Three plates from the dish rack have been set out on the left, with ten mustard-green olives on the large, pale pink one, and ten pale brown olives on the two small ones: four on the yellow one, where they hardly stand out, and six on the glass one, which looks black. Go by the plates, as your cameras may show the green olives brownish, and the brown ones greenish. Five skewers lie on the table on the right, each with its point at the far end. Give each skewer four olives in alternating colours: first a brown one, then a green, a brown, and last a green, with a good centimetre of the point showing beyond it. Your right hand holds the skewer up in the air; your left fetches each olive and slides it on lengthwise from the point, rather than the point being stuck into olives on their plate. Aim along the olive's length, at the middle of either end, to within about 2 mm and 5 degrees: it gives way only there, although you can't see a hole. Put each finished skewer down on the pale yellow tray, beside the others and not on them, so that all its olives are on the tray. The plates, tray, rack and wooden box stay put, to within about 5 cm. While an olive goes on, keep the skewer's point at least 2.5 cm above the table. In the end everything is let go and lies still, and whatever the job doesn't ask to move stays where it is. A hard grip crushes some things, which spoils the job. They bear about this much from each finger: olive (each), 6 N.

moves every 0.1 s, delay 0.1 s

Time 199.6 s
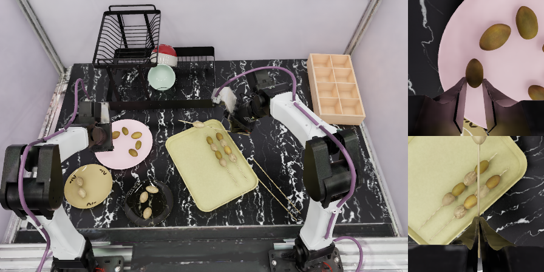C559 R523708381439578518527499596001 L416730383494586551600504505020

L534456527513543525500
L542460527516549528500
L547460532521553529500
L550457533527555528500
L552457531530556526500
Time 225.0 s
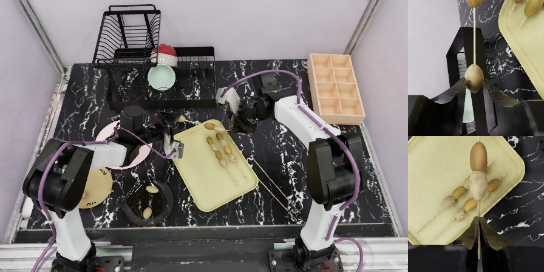C559 R523708381434573520527499596002 L482707394582532547486591462022

hold
L496500500
L497500500
L497500500
L497500500
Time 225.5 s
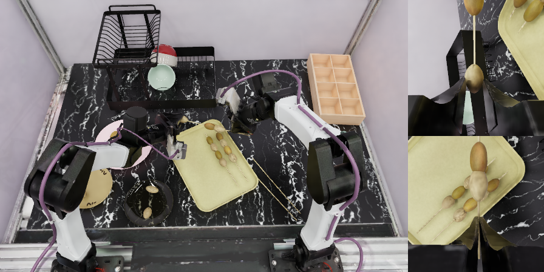C559 R523708381434573520527499596002 L484707393582533548486591462022

L497500499
L497500499
L498500499
L498500499
L499500498
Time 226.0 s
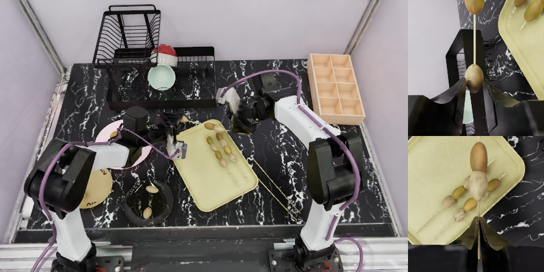C559 R523708381434573520527499596001 L483707394581532548486591462022

hold
L500500498
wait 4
L502499499500499500500
L504499500499498500500
L511499499
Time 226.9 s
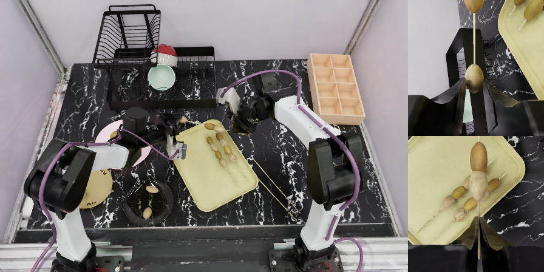C559 R523708381434573520527499596002 L483707394581532549487591462022

L519499496499497500500
L530499493500499500500
L537498490
R499499502 L537497491500501499500
R499499503 L536497493501502498500
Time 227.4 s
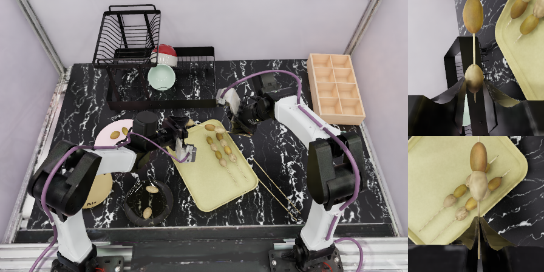C559 R524708380434573518527500596001 L490708391579535551486591460022

R498498504 L531496495501504497500
R499498505 L528496497501504497500
R499499505 L521496497501504497514
R499498505 L517496496501504498512
R499499504 L511497489498503498508
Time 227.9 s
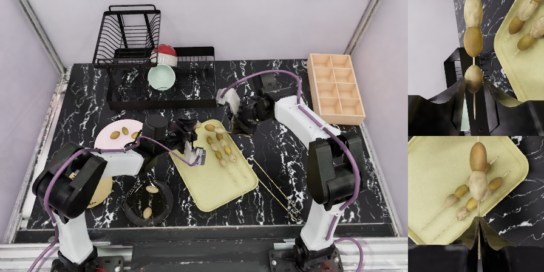C559 R523708381434573519527500596001 L496708388578535551486591460029

L502499484496501500500
R500501499 L488504478489497501500
R500501499 L476510473484494503500
R500501498499500501500 L458516480476487505500
R500501498 L445522487470482506500
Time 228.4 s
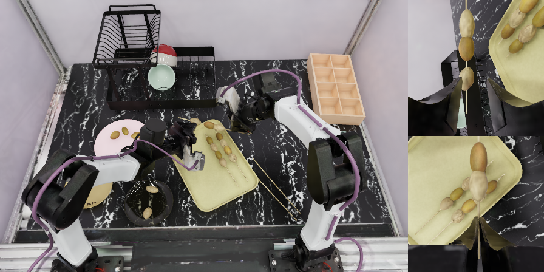C559 R523707382433572521527497596002 L494706381578538550487588454033

R500501498499500502500 L431526497465476505500
R500501498499500503500 L421530502461472504500
R500501497499500503500 L419530504459471501500
R500501496499500504500 L423523506460471498500
R499500496499500504500 L425518506461471494500
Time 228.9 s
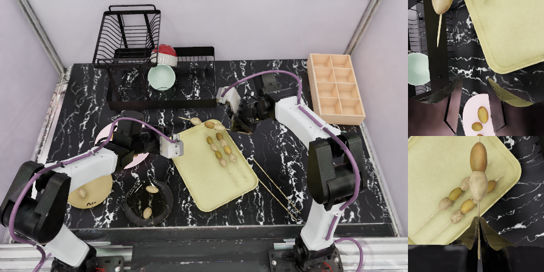C559 R523708383433571521527497596002 L467712383560559554504565424033

R499498497499500503500 L429518504461472490500
R499496499 L431522505461473486500
R499496500 L432527505461473483500
R500497500 L440529505465476482500
R500497500 L448526506470478481500
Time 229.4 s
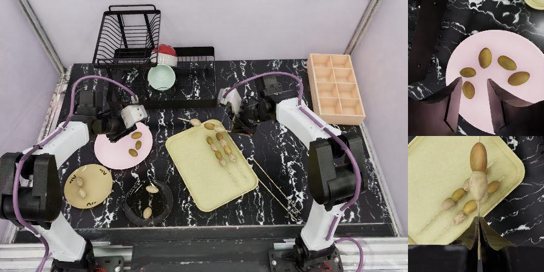C559 R523708382431570520527499596002 L434715392545573551543532416033

R500498500 L467524503476483483500
R500498500 L481522502481488485500
L496518497486493488500
L504513496490497490500
L507509496493500492500
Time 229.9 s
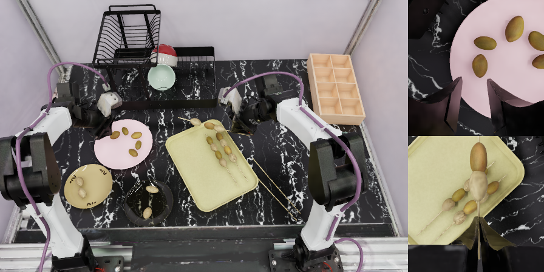C559 R523708382431569520528499596002 L419721395544578545564509424033

L506507498495501493500
L505507498495501494500
L505506499495501494500
L504506499496501494500
L504506499496501494500
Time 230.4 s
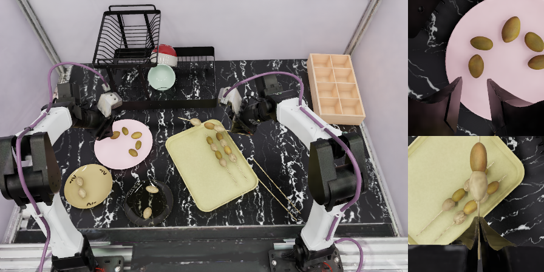C559 R523708382431569520528499596002 L420722395545578544565505424033

L503506499496501495500
L503503498497501497500
L503500500
L502499499
hold
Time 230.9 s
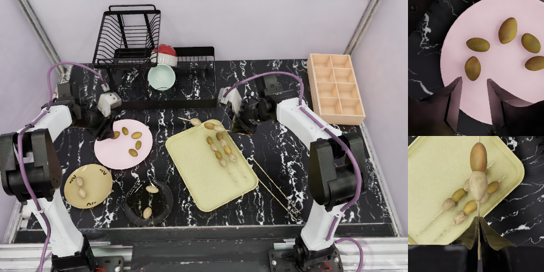C559 R523708382431569520528499596002 L421724394549577541565499424033

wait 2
L499500501
L499501502502500501500
L498503502
L498506502
L498510502
L498514502
L498518500
L498523498
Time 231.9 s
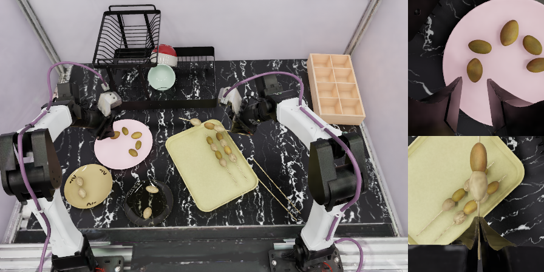C559 R523708382431569520528499596002 L421724395549576542564501424033

L499524497
L499523498
L498520498
L498517498
L498513498
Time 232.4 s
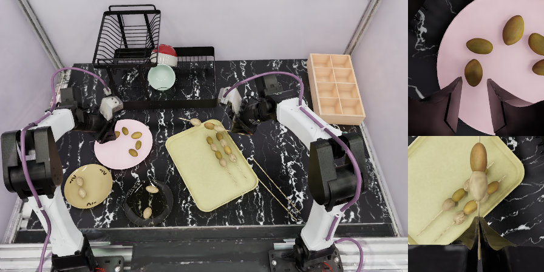C559 R523708382431569520528499596001 L421729395549577541564500424033

L498511498
L499510498
L499510497
L499510496
L499510496
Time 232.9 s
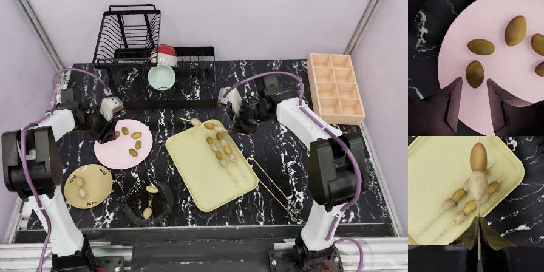C559 R523708382431569520528499596001 L421730395549576542564501424033

L499509496499500501495
L498505499499500501495
L498502500500500501495
L498500501500500501495
L498499501500500501495
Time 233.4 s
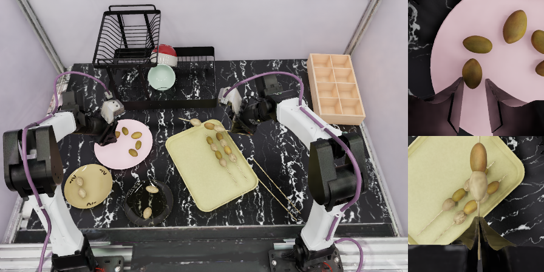C559 R523708382431569520528499596001 L421732394549577541564500424028

L498499500500500501495
L498499500
L498500500
L498499500
L499500500
L499500500
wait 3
L499499499499500500495
L500499497498500500495
